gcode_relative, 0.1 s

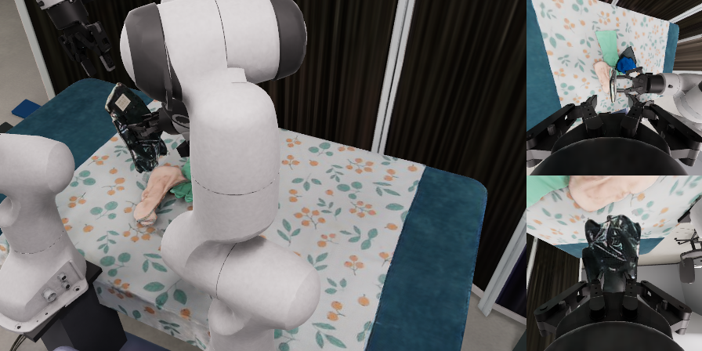R 330 222 228, 0 90 -44, -100 2 4, 38. L 327 311 359, 0 -42 -91, 0 -91 42, 63. Camera -383 -504 938, 65 36 -67, 48 -88 -1

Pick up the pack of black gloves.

T1 G91 G1 X-0.5 Y0.1 Z0.0 A0.0 B0.0 C0.0 S0.2
